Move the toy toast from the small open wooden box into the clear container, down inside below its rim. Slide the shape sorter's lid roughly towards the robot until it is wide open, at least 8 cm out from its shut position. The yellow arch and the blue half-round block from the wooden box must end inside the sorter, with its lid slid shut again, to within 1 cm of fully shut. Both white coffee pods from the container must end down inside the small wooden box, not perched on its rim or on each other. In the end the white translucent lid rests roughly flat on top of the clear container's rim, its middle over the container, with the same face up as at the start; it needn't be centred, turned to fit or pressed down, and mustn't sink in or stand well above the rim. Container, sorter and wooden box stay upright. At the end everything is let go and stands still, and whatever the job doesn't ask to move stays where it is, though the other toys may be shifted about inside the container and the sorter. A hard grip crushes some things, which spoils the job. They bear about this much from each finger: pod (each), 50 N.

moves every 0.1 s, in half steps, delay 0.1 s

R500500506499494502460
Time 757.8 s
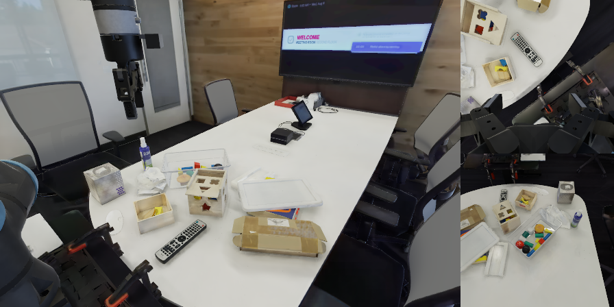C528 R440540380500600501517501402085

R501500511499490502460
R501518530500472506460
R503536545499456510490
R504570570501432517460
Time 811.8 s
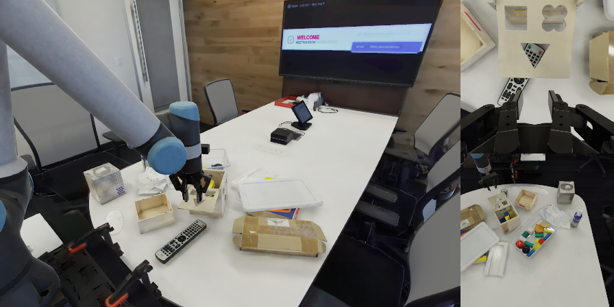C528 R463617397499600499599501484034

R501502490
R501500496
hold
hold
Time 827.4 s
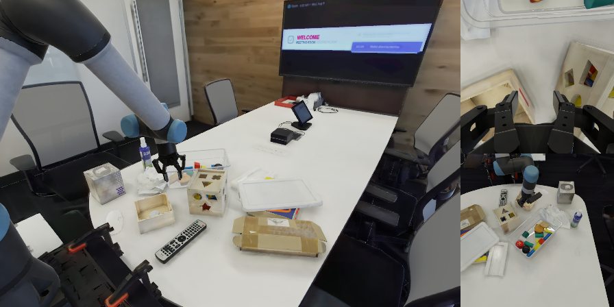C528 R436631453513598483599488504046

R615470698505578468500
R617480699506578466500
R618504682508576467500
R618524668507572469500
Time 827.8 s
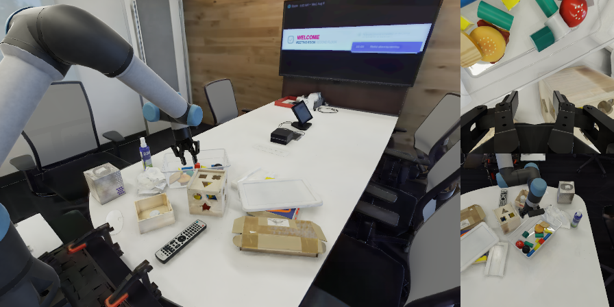C528 R451626477519596479593475472046

R603552628506558475500
R589574592506546479500
R565576553504530487500
R547572525503518490500
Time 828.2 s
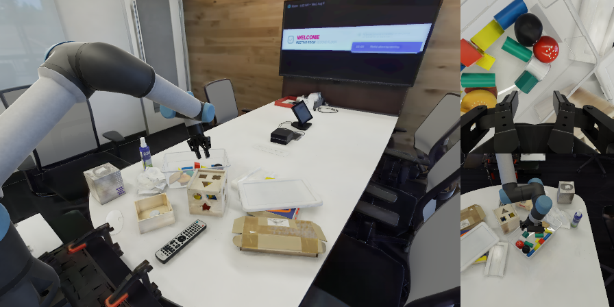C528 R463631494524594476579467449046

R531556509501510496500
R519542499
R513528498
R507518498
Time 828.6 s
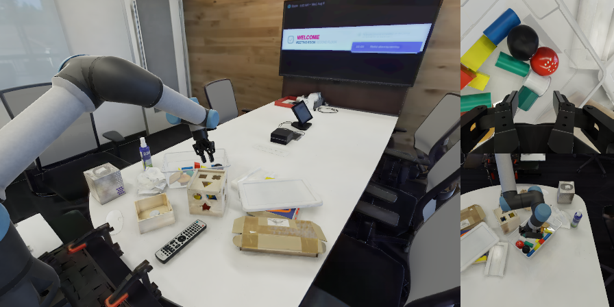C528 R468637497525594476575465444046

R504512499
R502510499
R502508501
R502506501
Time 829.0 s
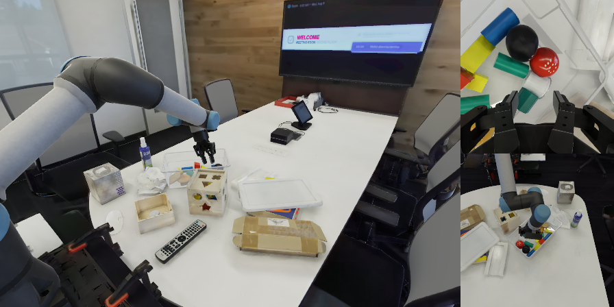C528 R468638496525594476575465444046

R502504501
hold
hold
hold
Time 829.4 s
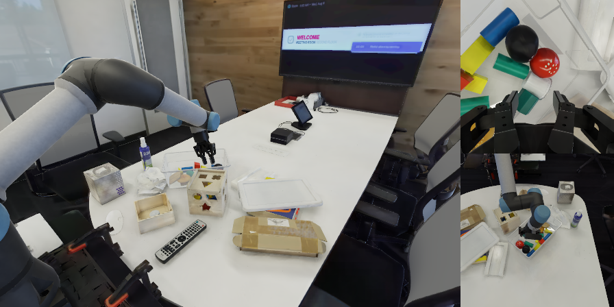C528 R468639496525594476575465444046

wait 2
R500500500500500500519
R500500500500500500519
R504512495500500500519
R507524492500498500519
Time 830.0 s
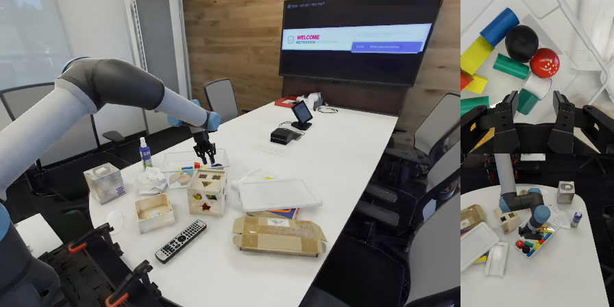C528 R468639496525594476575465444052

R515548486500498500507
R519570479
R520576477
R520576477
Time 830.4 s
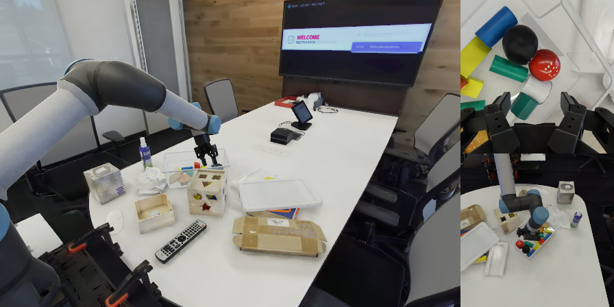C528 R470643496526594476575465444065

R515562479
R512550483
R507536485
R503526489
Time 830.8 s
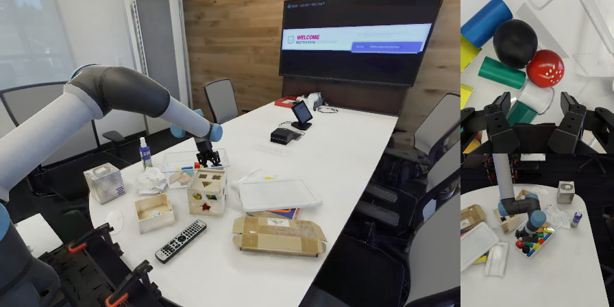C528 R472651494526594476575465444065

R500518492
R500514494
R499510496
R499508496
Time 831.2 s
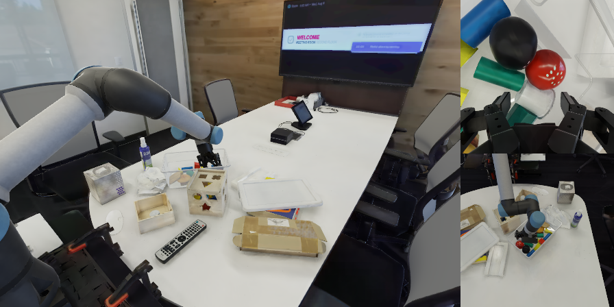C528 R473653493526594476575465444065

R499506496
R499504496
R499504498
R499504498
R499502498
hold
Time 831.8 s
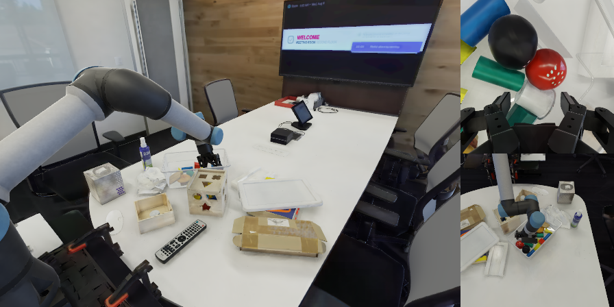C528 R473653493525594476575465444065

hold
hold
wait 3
R499498502500500500460
R499498502500500500460
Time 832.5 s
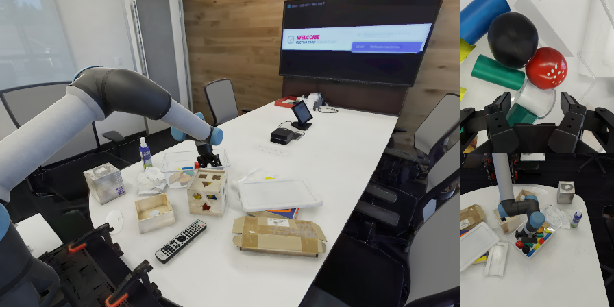C528 R472654492525594476575465444065

R499496502500500500460
hold
R499484502500500500460
R499472504500500500460
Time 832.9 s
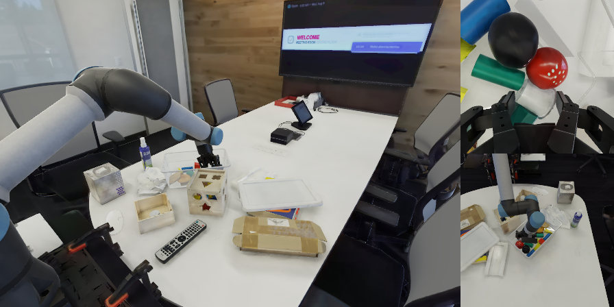C528 R472654492525594476575465444053

R496434505500500500460
R493398508
R482354503502494501490
R471322498501490502490
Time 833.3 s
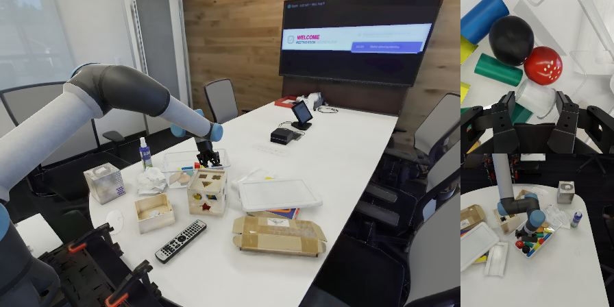C528 R472648492525594475575465444053

R447320474500476506490
R429326453501462511490
R400360417501442517490
R377390389502424521490
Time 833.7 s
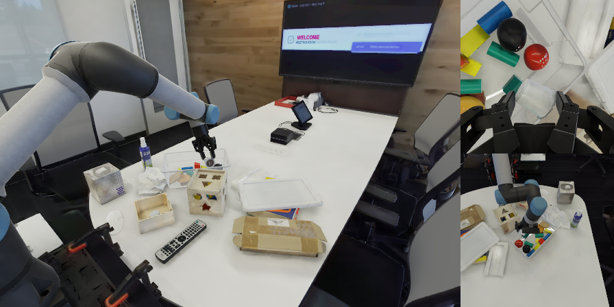C528 R467627490525594478581467451053

R360432363501410523490
R348464347503400524490
R343492337504396522490
R340508332504392520490
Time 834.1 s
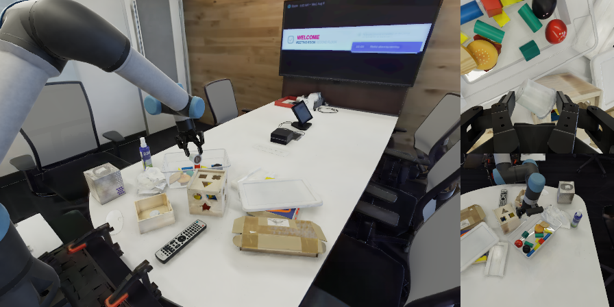C528 R452617475522597486595476481053

R339522330505392516490
R339530328509390513490
R345542336510394509490
R353550343508398507490
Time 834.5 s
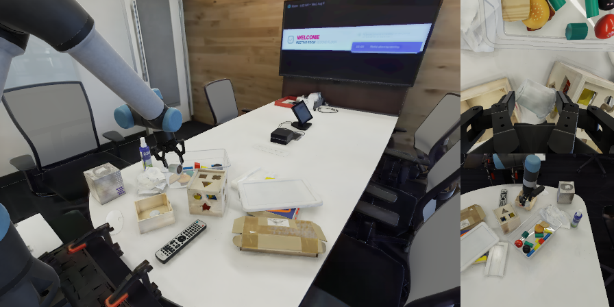C528 R433620455518598497595483524053

R375558368509414505490
R398564389508430502490
R428560422506450502490
R451554448504468499490
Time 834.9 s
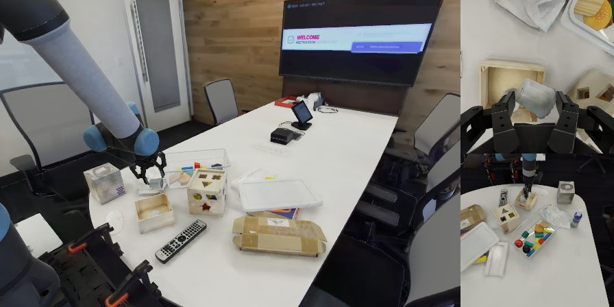C528 R418627439515599507581484557053

R469544470502480501490
R482534482500490500490
R488522490
R493514496
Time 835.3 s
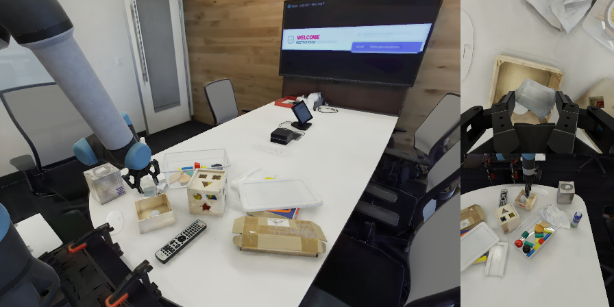C528 R414632434514598510574483565053

R495508496
R497506497
R497504497
R496504499
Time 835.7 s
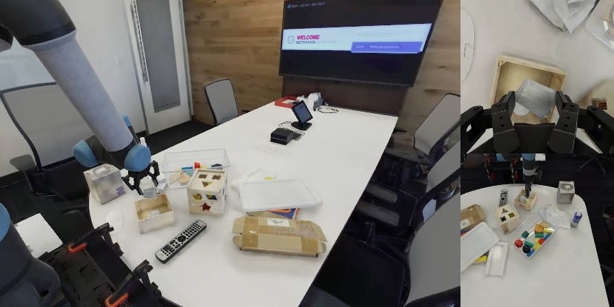C528 R413633434514599510574483565053

R498502499
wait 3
R500514500
R500530500
R500558500
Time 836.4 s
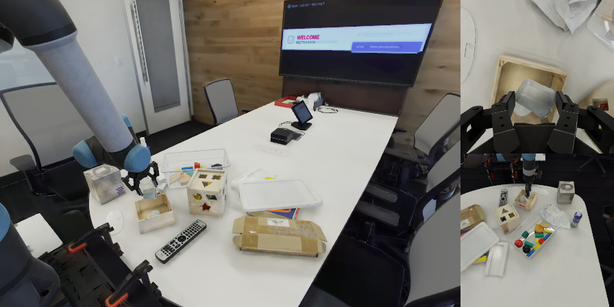C528 R413634434514599509574483565053

R500580500
R500588500
R501588502
R501572502
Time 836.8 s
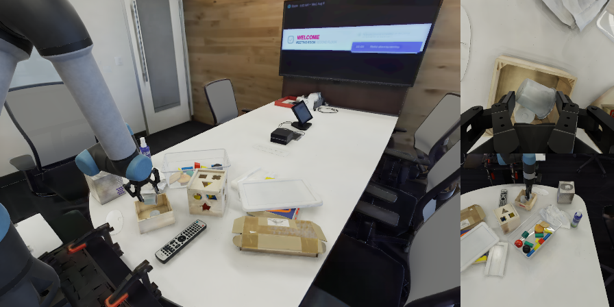C528 R413642433514599509574484566053

R501556504
R503540505
R503526505
R503516505
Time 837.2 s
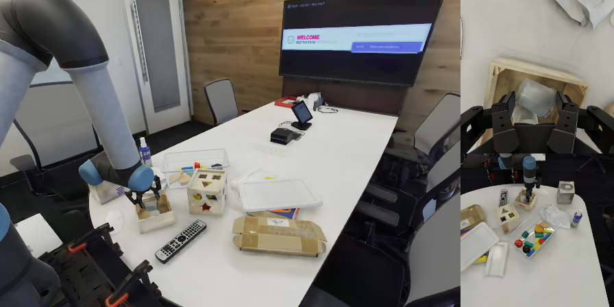C528 R413650433514599509574484566053

R503508505
R503502505
R503500505
R503498505
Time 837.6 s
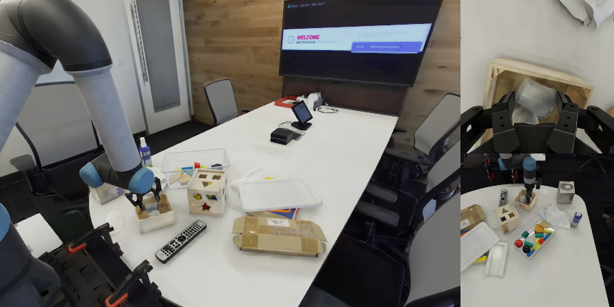C528 R413651433514599509574484566053

R503498505
R501498502
R501500502
hold
hold
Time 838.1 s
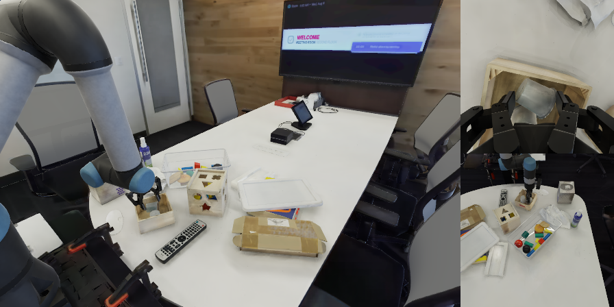C528 R413651434514599510574483565053

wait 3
R501500498500498500514
R501498498500498500510
R501486498500498500510
R501474498500498500510
